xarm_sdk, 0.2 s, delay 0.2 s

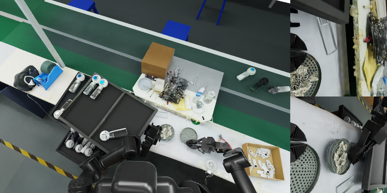R 302 -325 51, 22 82 -53, 96 -26 0, 4. L 413 -139 45, 69 -44 -58, -53 -85 0, 4. Camera 59 -37 1228, 45 -1 -89, -1 -100 0
right.set_servo_cartesian([301.8, -325.2, 50.7, -179.8, -57.8, 74.5])
right.set_gripper_position(34)
left.set_servo_cartesian([413.2, -138.7, 45.1, 179.6, -54.9, -31.8])
left.set_gripper_position(33)

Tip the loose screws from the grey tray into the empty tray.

right.set_servo_cartesian([303.1, -324.3, 28.7, -179.7, -58.0, 74.4])
right.set_gripper_position(0)
left.set_servo_cartesian([413.2, -138.3, 25.8, 180.1, -54.8, -32.3])
left.set_gripper_position(0)
